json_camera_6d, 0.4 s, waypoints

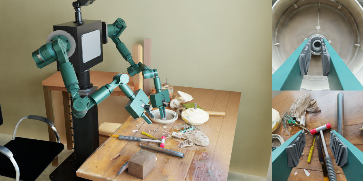R 81 161 1674, 60 74 30, -39 61 -69, 40. L 185 167 2037, 19 97 17, -66 26 -70, 16. Camera 890, 0 -94 -34
{"right": {"position": [0.081, 0.161, 1.674], "rotation": [0.692, -0.297, -0.658, -0.394, 0.608, -0.689], "gripper": 0.040}, "left": {"position": [0.185, 0.167, 2.037], "rotation": [0.724, -0.018, -0.690, -0.664, 0.255, -0.703], "gripper": 0.016}}

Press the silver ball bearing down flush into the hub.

{"right": {"position": [0.082, 0.161, 1.673], "rotation": [0.693, -0.299, -0.656, -0.392, 0.608, -0.691], "gripper": 0.040}, "left": {"position": [0.185, 0.170, 2.037], "rotation": [0.719, -0.007, -0.695, -0.671, 0.254, -0.697], "gripper": 0.016}}
